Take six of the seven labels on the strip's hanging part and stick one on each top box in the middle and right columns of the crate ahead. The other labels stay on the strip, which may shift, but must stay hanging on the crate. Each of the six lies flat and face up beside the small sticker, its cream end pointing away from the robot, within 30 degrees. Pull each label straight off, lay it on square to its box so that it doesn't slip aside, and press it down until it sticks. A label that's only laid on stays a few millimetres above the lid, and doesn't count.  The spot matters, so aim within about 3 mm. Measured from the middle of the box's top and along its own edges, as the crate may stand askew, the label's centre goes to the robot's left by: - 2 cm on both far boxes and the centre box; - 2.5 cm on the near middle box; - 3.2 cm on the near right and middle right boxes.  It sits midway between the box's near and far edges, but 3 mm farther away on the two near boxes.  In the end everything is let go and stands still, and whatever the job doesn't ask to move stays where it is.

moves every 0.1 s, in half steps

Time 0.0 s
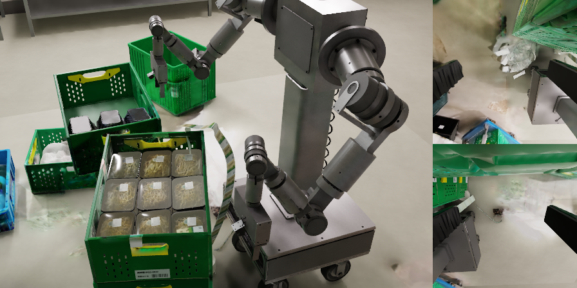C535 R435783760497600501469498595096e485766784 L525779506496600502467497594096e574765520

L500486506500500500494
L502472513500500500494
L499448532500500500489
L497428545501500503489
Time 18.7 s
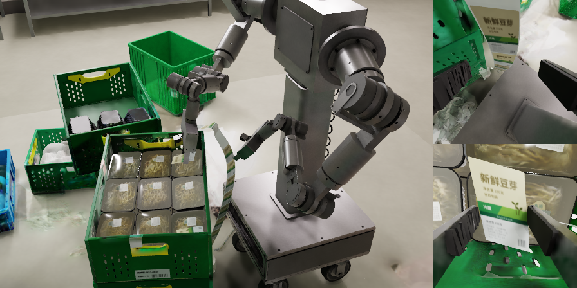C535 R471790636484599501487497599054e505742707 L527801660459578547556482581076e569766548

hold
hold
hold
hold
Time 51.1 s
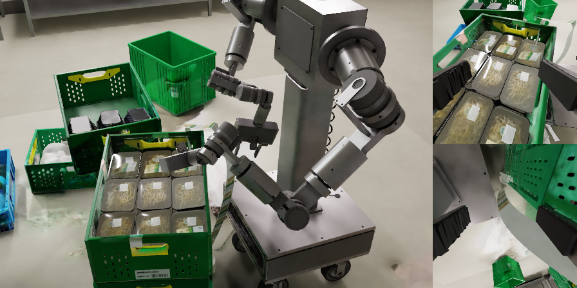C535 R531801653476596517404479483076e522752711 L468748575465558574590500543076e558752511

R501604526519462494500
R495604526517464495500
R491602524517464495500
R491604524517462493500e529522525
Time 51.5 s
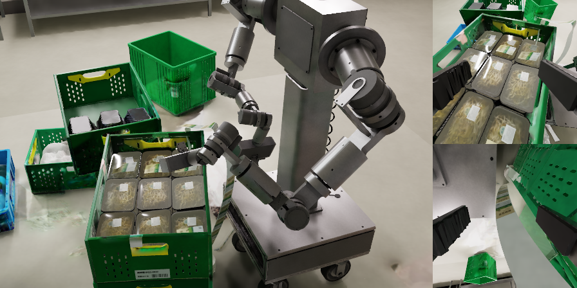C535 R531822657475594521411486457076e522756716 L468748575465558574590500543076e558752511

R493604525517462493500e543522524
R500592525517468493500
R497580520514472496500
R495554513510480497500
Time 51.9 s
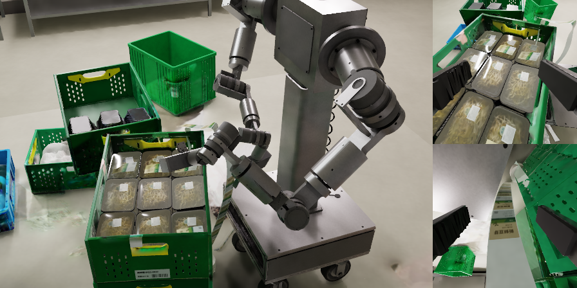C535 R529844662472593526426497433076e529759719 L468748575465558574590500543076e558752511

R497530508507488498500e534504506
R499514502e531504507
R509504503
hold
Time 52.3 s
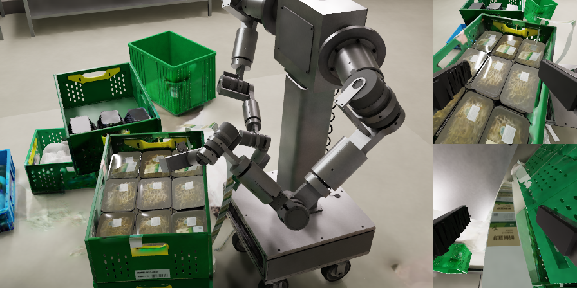C535 R529846663472592527428498430076e533759719 L468748575465558574590500543076e558752511

hold
R493502508502500501500
R486504514503500503500
R474510527508500507500
R463514540513500511500e513504505
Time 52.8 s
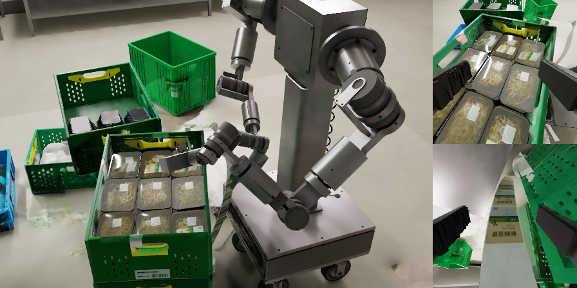C535 R524848668468589531428499430076e532760720 L468748575465558574590500543076e558752511

R461512539512498508500e515508512
R472512537509500505500
R478510526503500503494
R484506515500500500494
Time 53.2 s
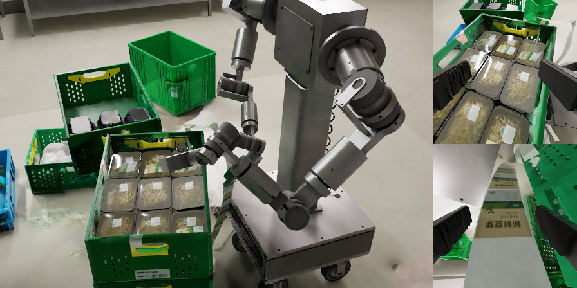C535 R518850674464587535429499430072e533762723 L468748575465558574590500543076e558752511

R493504508500500500489
R499502502500500500489
R500500500500500500489
R500500500500500500489
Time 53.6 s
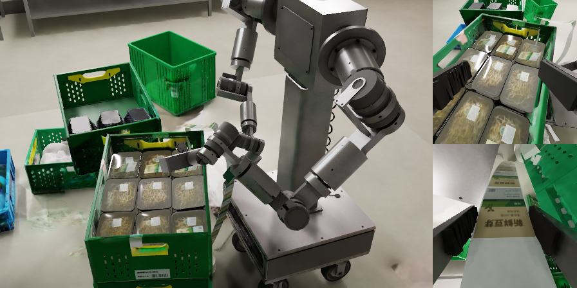C535 R518850675464587535429499430057e532763724 L468748575465558574590500543076e558752511

R500500500500500500489
R500500500500500500490
R500500500500500500491
R500500500500500500494
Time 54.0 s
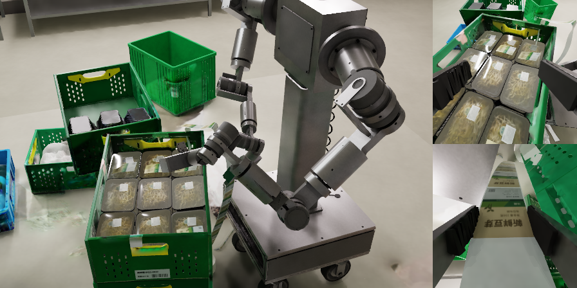C535 R518850675464587535429499430053e532763724 L468748575465558574590500543076e558752511

R500500500500500500504
hold
hold
Re511498498
Re511498498
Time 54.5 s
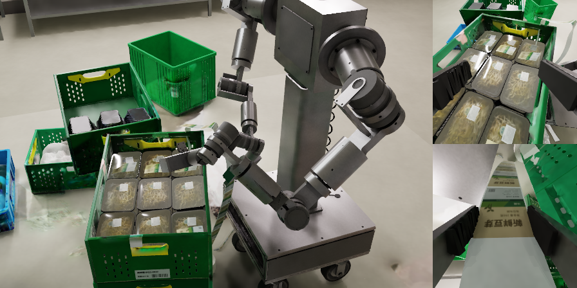C535 R517850675464587535429499430053e533763724 L468748575465558574590500543076e558752511

hold
hold
hold
hold
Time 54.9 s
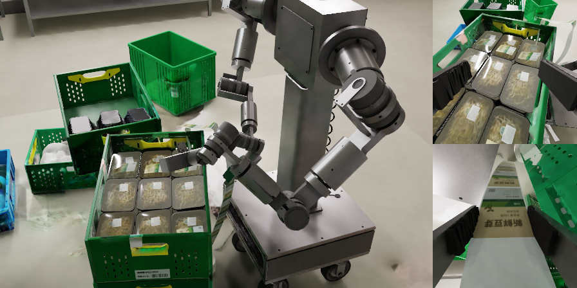C535 R517850675464587535429499430053e533763724 L468748575465558574590500543076e558752511

hold
hold
R507502492499500497500 L505504510502500501500
R514502484497500497500 L507506522506500502500
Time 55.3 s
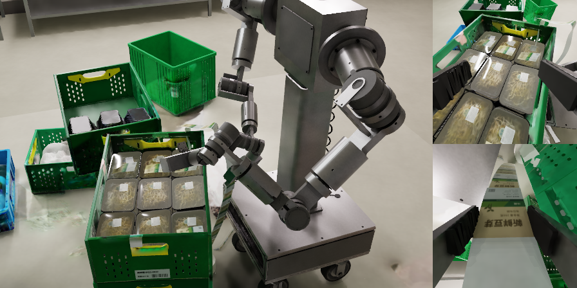C535 R519851674465587535429500430053e534762724 L468748576465556575590500543076e560753512

R520502480496500494500 L517514548511500504500
R524504475494500494500 L526522571514500507500
R521492476 L534530589516502508500
R520482480 L539532601520502509500
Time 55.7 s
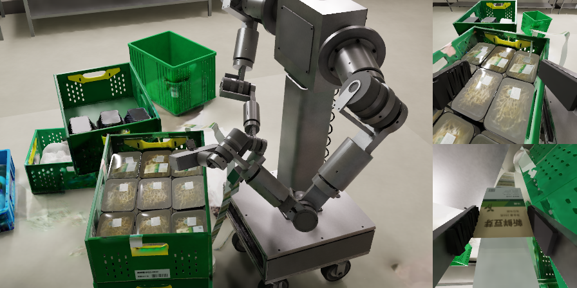C535 R523850669468589532429500430053e536760721 L474753593461545581590501543076e569762520

R521452476503500503500 L536530591519500507500
R522424474506502506500 L534528578515500505500
R520404467494504498500 L523518555511502504500
R520390462484506490500 L514512533506502502500e520514533
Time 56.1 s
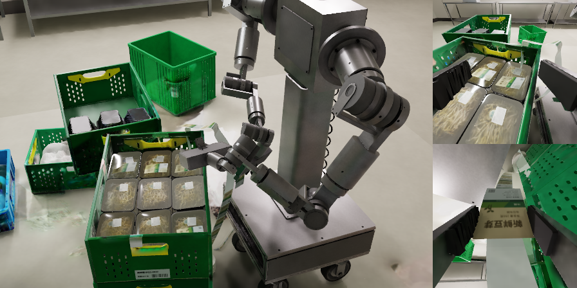C535 R528832662469590532427499431053e537757717 L479758607460535585591500542076e579770530

R514392467479506486500 L505504515e511508523
R511390468476506485500 L503500503
R509392469476508485500
R508392467476508483500
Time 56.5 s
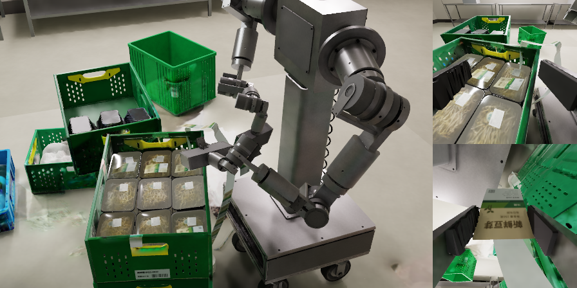C535 R531807655482597516423496436053e533758718 L480758608460534585591500542076e580770533

R493392466476508483500
R482392466474508484500e454482481
R466396465474508484500e441480481
R449402465474508482500
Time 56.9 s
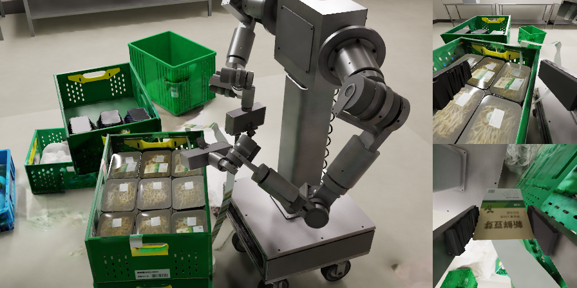C535 R528786649494600500420495441053e525755714 L480758608460534585591500542076e580770533

R438408465476508483500
R427414466476510485500
R421420466476510485500
R417424466476508483500e422470493
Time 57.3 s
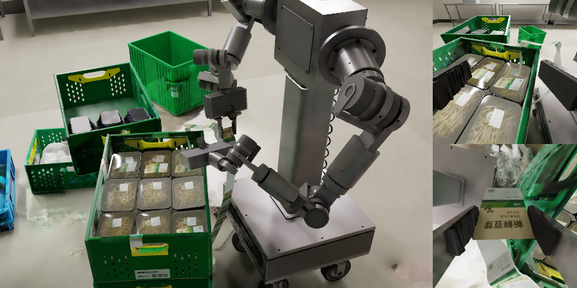C535 R511765640508597479415496447054e512749711 L480758608460534585591500542076e580770533

R407442463474508482500e418476505
R395458461474510482500
R395484461476508483500
R394506458476508483500
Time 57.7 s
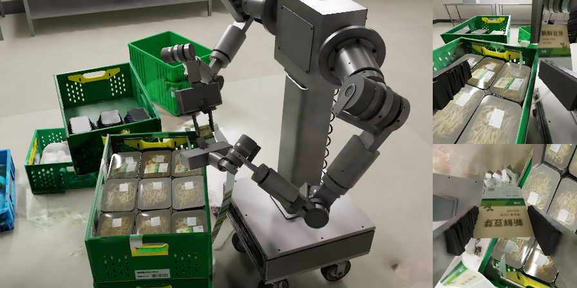C535 R491758632518591462412497453054e499746713 L480758608460534585591500542076e580770533

R406514467480508484500
R417518471483506488500
R443514480488504492500
R467508491493504495500
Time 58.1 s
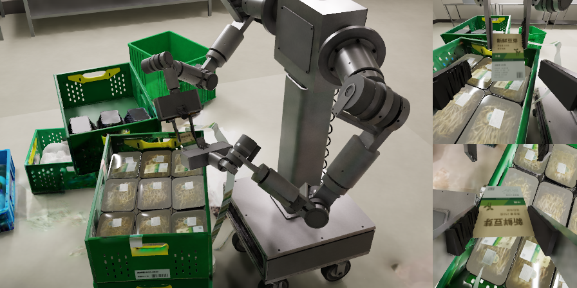C535 R473761625524582448410499457054e492746717 L480758608460534585591500542076e580770533

R484502497
hold
hold
hold
L492504512502498501500
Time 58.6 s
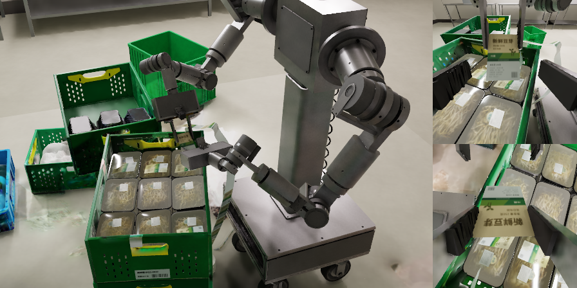C535 R472761624524582447409500458054e492746717 L480758609460534585590500543076e580771533

L486510522
L481516540504498501500
L472518554507498505500
L481516542504500501494
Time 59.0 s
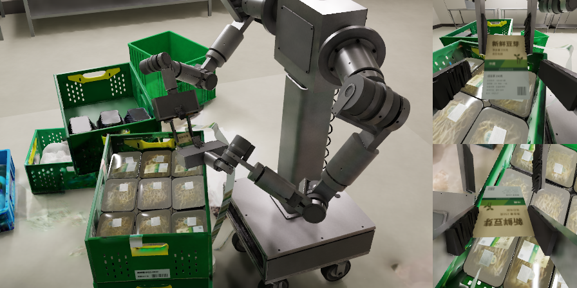C535 R472761624524582447409500458054e492746717 L475761617458530586590501544074e580771539

L489510524501500498494
L493502513500500500489
L499500504500500500489
L500500500500500500489
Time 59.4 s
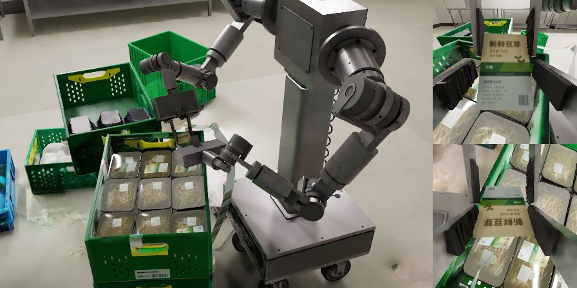C535 R472761624524582447409500458054e492746717 L474762620458530586590500544060e579771541

L500500500500500500489
L500500500500500500489
L500500500500500500490
L500500500500500500491
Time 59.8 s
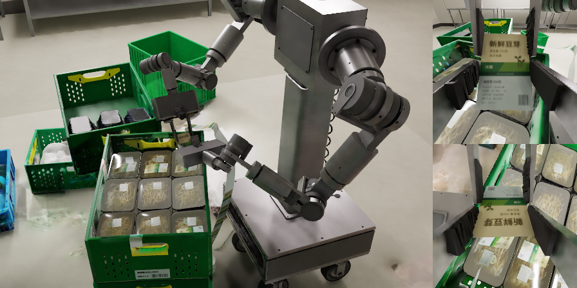C535 R472761624524582447409499458054e492746717 L474762620458530586590500544053e579771541

L500500500500500500494
L500500500500500500494
L500500500500500500504
hold
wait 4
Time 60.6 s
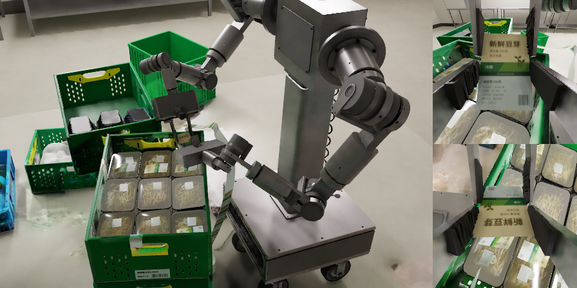C535 R472761624524582447409499458054e492746717 L474762620458530586590500544053e579771541

R500500500500500500523
R500500500500500500523
R495492509500500500506
R491482518
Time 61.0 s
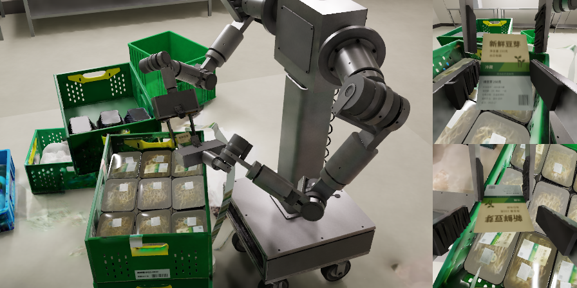C535 R472760626524582448409500458076e491745717 L474762620458530586590500544053e579771542

R492468529 L489504494499494497500
R494458540502500501500 L480510491498488495500
R529474532507498505500 L458520481495478490500
R564490518510496508500 L437530469491468484500
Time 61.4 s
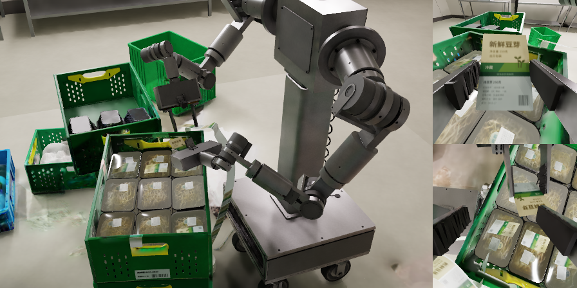C535 R476753633523584451410499457076e491745717 L466766615449536578582496556053e578771544

R595502515512496508500 L424534464490464481500
R614508515516494510500 L414536461490460480500
R617526518517494512500 L412536460488458479500
R612540521517494512500 L414536461488458479500
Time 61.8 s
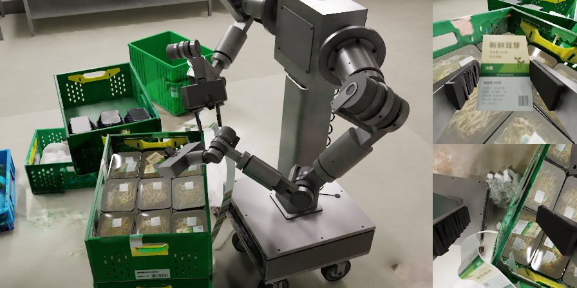C535 R499757637517591463412497453076e503749715 L447775606434552554559491580053e570767554

R603558526518492510500 L414536461490456480500
R596570530515494512500 L412536460490456480500
R589580531515494512500e541538529 L414536461488458479500
R582586533518494510500e534534531 L414534461488458479500
